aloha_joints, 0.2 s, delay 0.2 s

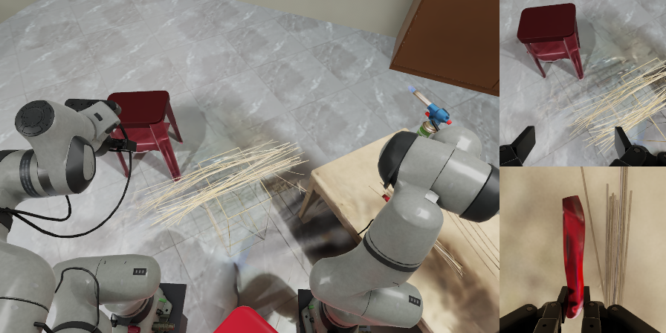R joints -15 18 -24 -140 17 155 -85, 361 -623 52, 1 0 -100, 52 -86 0, 20. L joints 6 -63 4 -160 1 126 7, 348 362 415, 49 1 -87, 1 -100 -1, 88. Camera -176 -32 1124, 56 1 -83, 4 -100 2
[0.109, -1.108, 0.075, -2.799, 0.023, 2.190, 0.122, 1.00, -0.260, 0.308, -0.421, -2.446, 0.289, 2.701, -1.487, 0.23]

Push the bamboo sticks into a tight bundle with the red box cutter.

[0.109, -1.108, 0.075, -2.799, 0.023, 2.190, 0.122, 1.00, -0.187, 0.327, -0.406, -2.407, 0.274, 2.673, -1.373, 0.00]
